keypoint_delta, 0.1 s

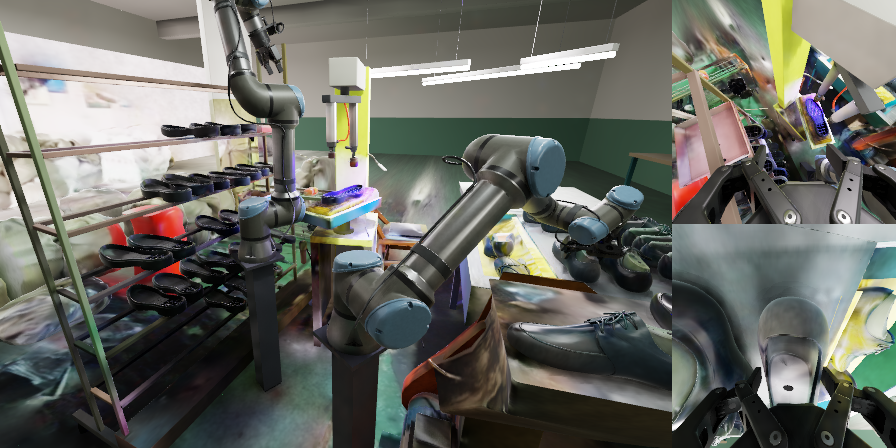R 849 476 979, 17 86 48, -94 0 33, 87. L -259 -165 1499, 37 88 29, 62 -1 -78, 88. Camera 523, 0 33 94, 100 0 0

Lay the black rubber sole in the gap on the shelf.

R499476495505497504497497507
